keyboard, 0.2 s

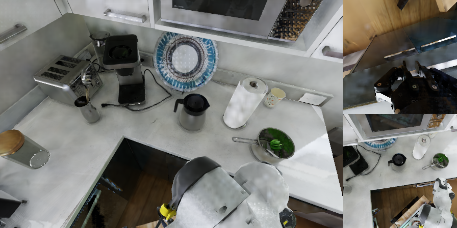R 397 906 135, 12 93 33, -79 -11 61, 32. Camera 815, 0 81 59, 100 0 0

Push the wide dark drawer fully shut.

> d3 w7
